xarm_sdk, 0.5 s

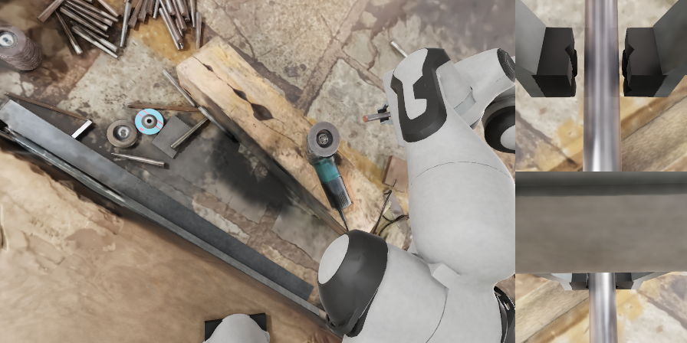R 622 -35 282, -11 56 -82, 98 20 0, 17. L 610 20 276, -2 11 -99, -98 -19 0, 16. Camera 390 542 883, 10 -24 -96, -3 -97 24
right.set_servo_cartesian([622.3, -35.3, 281.6, 179.7, -34.8, 101.4])
right.set_gripper_position(188)
left.set_servo_cartesian([609.9, 20.4, 275.8, -179.8, 6.4, -78.9])
left.set_gripper_position(178)

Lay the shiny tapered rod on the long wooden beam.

right.set_servo_cartesian([626.5, -50.4, 302.5, 180.1, -35.0, 100.9])
right.set_gripper_position(538)
left.set_servo_cartesian([605.9, 38.4, 294.3, -179.8, 6.4, -78.6])
left.set_gripper_position(0)
